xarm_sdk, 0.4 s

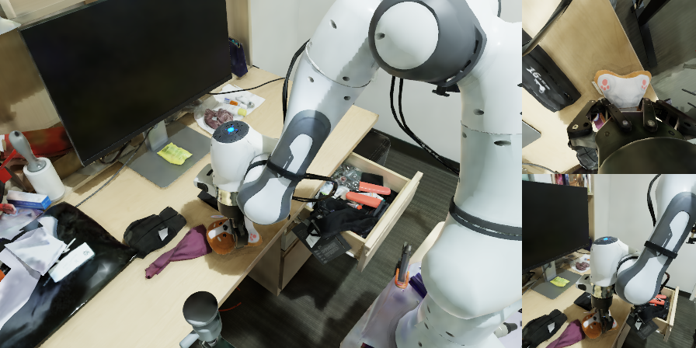R 480 84 24, 1 1 -100, -89 46 -1, 60. Camera 44 445 830, 48 -50 -72, -72 -69 0
arm.set_servo_cartesian([480.2, 83.8, 24.0, -179.6, 0.9, -117.5])
arm.set_gripper_position(578)

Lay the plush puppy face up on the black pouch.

arm.set_servo_cartesian([473.8, 78.9, 78.0, -179.8, 0.0, -117.3])
arm.set_gripper_position(189)
